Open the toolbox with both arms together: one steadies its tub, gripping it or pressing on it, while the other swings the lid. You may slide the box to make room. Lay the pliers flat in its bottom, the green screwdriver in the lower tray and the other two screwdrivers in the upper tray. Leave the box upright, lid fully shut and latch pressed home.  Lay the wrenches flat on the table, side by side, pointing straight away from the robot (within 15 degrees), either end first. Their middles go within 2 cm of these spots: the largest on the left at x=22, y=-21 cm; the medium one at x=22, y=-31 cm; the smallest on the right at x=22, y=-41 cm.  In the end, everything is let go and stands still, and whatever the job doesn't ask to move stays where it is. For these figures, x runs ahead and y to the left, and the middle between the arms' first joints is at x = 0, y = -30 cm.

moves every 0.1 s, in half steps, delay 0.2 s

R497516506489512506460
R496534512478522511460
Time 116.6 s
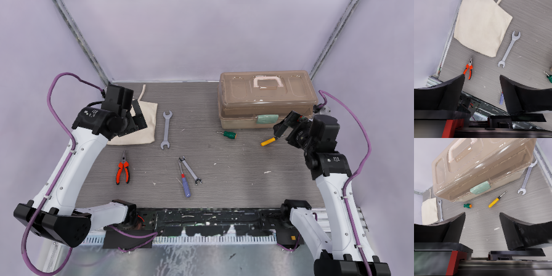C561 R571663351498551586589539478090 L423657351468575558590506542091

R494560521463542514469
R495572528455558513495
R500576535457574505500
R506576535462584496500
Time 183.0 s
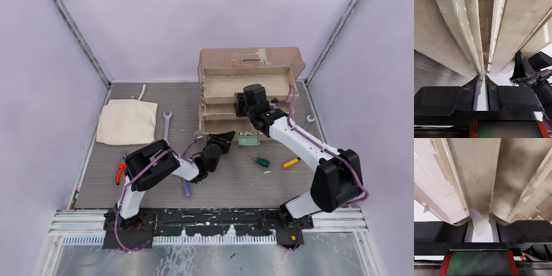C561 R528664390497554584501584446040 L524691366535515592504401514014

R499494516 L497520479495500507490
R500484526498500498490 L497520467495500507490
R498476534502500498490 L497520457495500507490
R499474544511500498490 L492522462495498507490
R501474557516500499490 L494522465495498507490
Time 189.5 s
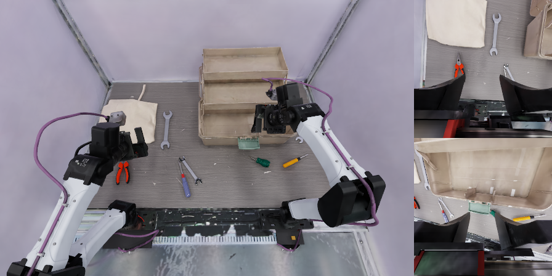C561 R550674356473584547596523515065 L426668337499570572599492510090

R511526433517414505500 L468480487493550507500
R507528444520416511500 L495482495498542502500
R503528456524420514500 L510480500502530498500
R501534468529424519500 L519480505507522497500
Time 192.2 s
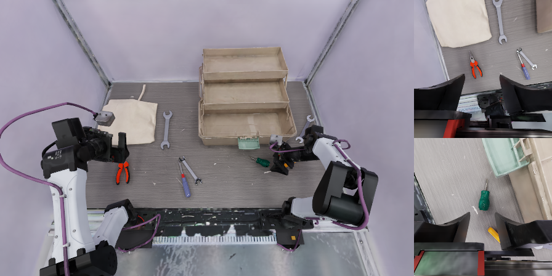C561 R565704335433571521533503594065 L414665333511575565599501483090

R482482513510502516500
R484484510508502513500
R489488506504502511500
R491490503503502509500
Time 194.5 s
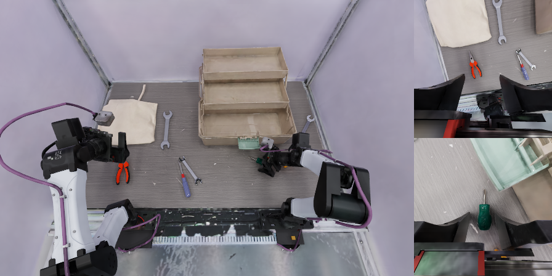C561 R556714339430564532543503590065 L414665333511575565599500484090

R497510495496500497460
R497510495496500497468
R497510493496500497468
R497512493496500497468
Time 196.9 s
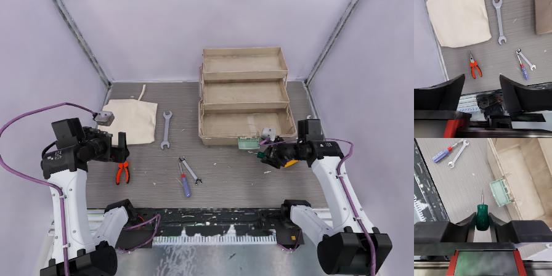C561 R547677331431565531536493593033 L414665333511575565599500484090

R430460667500520500490
R429454675512520502490
R427432676523516506490
R422424678527514508490
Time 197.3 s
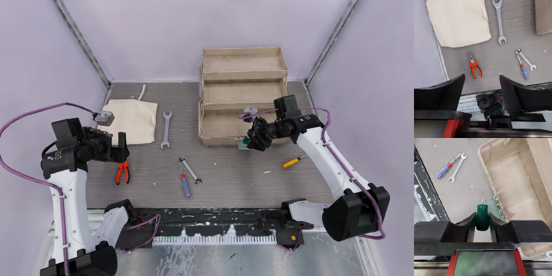C561 R535675347434571524540505592033 L414665333511575565599500484090

R420430677525512508490
R426444668519510507490
R429454661513510506490
R436456654513508506490
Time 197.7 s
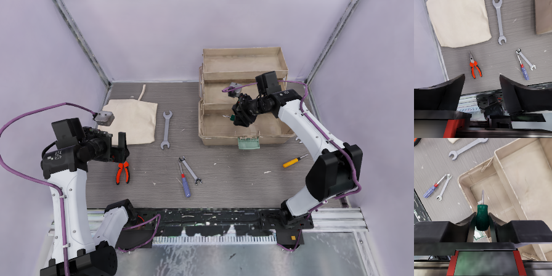C561 R523671372435570531544501590033 L414665333511575565599500484090

R440458644513508506490
R455462612511508506490
R465466588509506506490
R482468546508504503490
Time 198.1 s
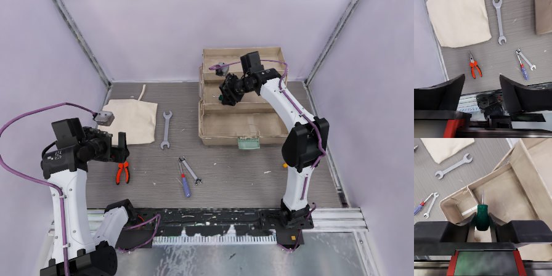C561 R513670397435567535547499588033 L414665333511575565599500484090

R490464523508502503490
R497464504506502503490
R497460504508502503490
R497458506510502504490
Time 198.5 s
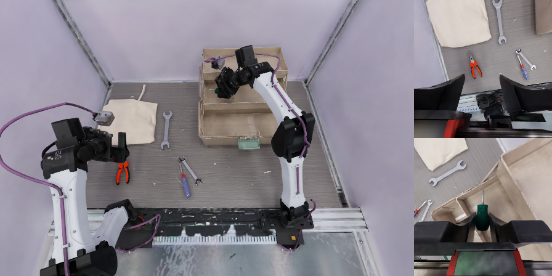C561 R510671405435567536548499588033 L414665333511575565599500484090

R495458507512502504490
R494456509512502504490
R495456507512502504490
R495456507512500504490
R495456507512500504490
R495456507512500504490
R494456509512500504490
R494456509512500504490
R494460509512500504490
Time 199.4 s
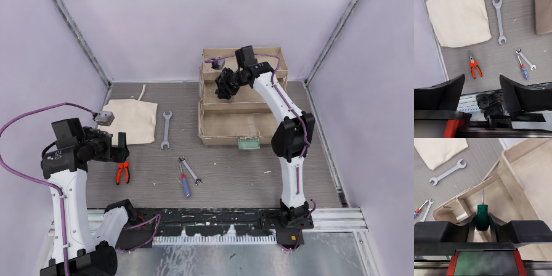C561 R511671404435567536549500587033 L414665333511575565599500484090

R495470505510500504490
R495474503508500503490
R495474503508500503490
R495474503508500501490
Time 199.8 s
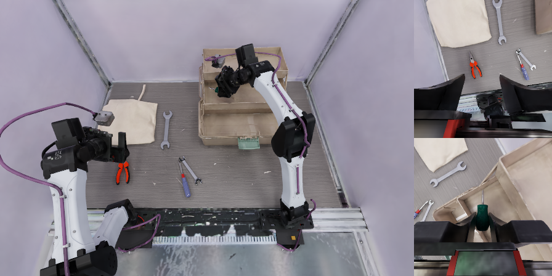C561 R510669405435566537549499587033 L414665333511575565599500484090

R495474503508500501490
R495474503508500503490
R497474504508500503490
R497474506508500503490
R497474504508500503490
R497474504508500503490
R497474504508500503490
R503486533513500504490 L490532500498494500481
R508496562521502508490 L480562501496486499481
R506508572521500508490 L464608500492474499486
R502518573519498507490 L449632502492464501500
R504520563515498507490 L440636508493458503500
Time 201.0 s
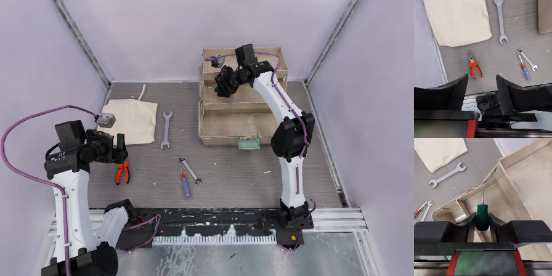C561 R510670407435565538549498587033 L413671333510576564599499485072

R503510553515496507490 L435630514499456506500
R500500547515496509490 L440598519503462507500
R498496546517496509490 L446576522505466507500
R500488538515496507490 L458536521507476507500
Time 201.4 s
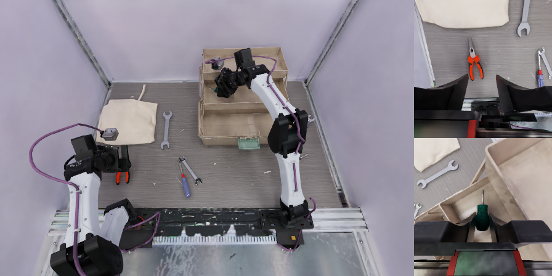C561 R510678413435565539549497587033 L408694331502581558600497502072

R503486531513496506490 L471512518509484508500
R504480525513496506514 L478500511507488507500
R504474523513498506512 L483500503503492505500
R505474521513498506512 L488504498500492502500
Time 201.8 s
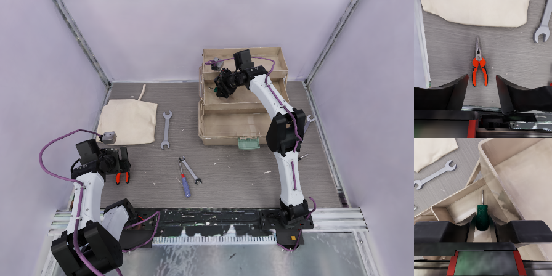C561 R510681415434564539549497587033 L404701333495580559599498511072

R507476521512498504500 L491506494498492502500
R507476521512498504500 L491506494498494502500
R507476521512498504500 L491506494498494502500
R507480519512498504500 L493506495498494502500
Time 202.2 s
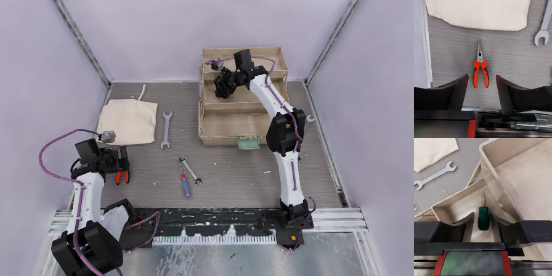C561 R509680416433563539548496588044 L403700334494579561599499511072

R507486517510500504500 L493506495498494502500
R507486517510500504500 L493506495498494502500
R505466485504500503500 L493506495498494502500
R500446451498500500500 L493506495498494502500
R501418431 L493506495
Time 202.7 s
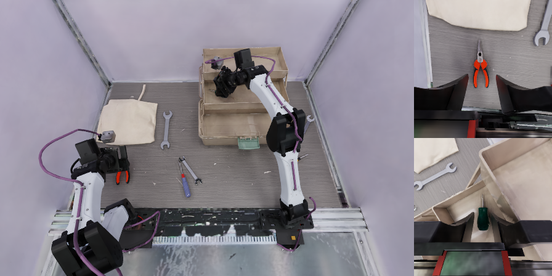C561 R509679416433563540548495588044 L403700334493579561599499512072

R504382424 L495506495
R521368420510510502500 L497504495
R542380418512516502500 L496504497
R589428405504532499500 L498504498
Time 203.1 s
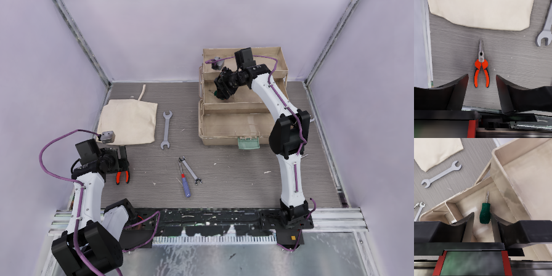C561 R510673409434564538548497588044 L402701334492580560599500513072

R619456406504544499500 L498504498
R634476400504552499500 L499502496
R643476406506558499500 L498502498
R639476405506558499500 L498502498
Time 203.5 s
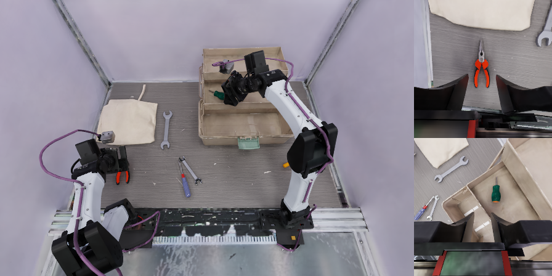C561 R520665390440567543557499582044 L402701334492580560599500514072

R634484398502558498500 L498502498
R631492394500556498540 L499502496
R631500394496556497540 L499502496
R630506389494554497534 L498502498
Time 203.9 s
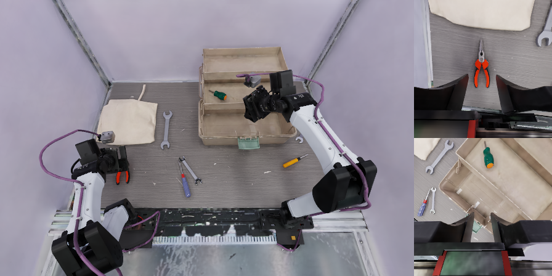C561 R541664372454569556577498564050 L402701334492580560599500514072

R631512384490552496508
R627516379486550498505
R624518374484548499500
R615522377484546499500
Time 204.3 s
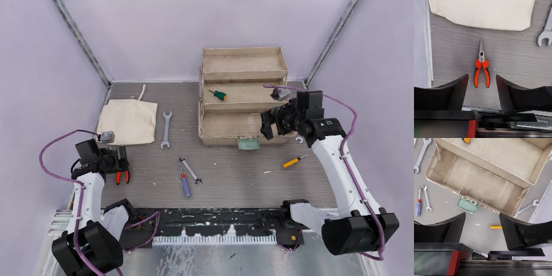C561 R560663355471569567591498542089 L402701334491580560599500514072

R607526378482542501500
R582526396482528501500
R560524417483518503500
R523522447487504504500
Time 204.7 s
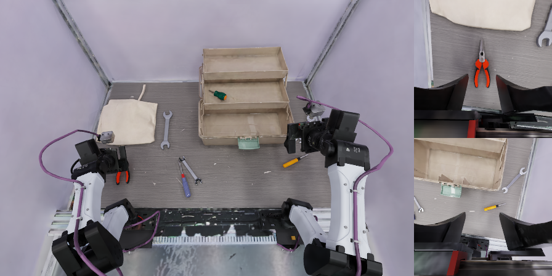C561 R581662338492571570599498514089 L402701334491580560599500514072

R501516470491496505500
R488510486495490503500
R489506492498492502500
R493506495500494502500
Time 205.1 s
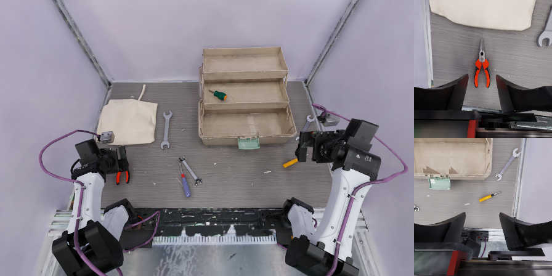C561 R587665330497575566600500505089 L402701333491580560599500514072

R495504495
R495504495
R495504495
R495506495
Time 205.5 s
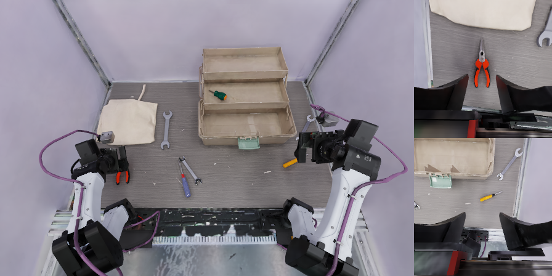C561 R587665330495575566600500507089 L402701333491580560599500514072

R495506495
R497506495
R497506495
R497506495
R497506495
R497506495
R497506495
R499506496
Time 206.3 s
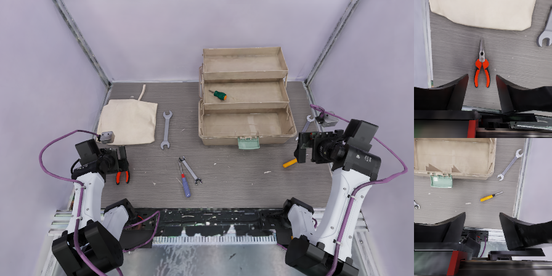C561 R586665330494575566600500508089 L402701333491580560599500514072

R498504498
hold
hold
L501522506
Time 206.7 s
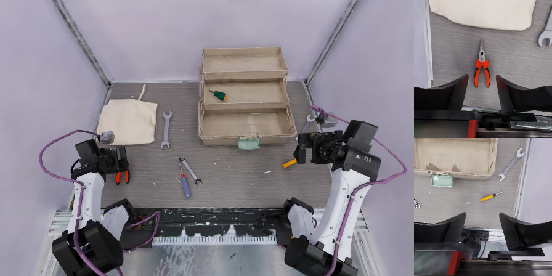C561 R586665329494575566600501509089 L402701333491580560599500514072

L502544512
L501554518
L500544526506502501500
L494524536510502504500
L494510539513502506500
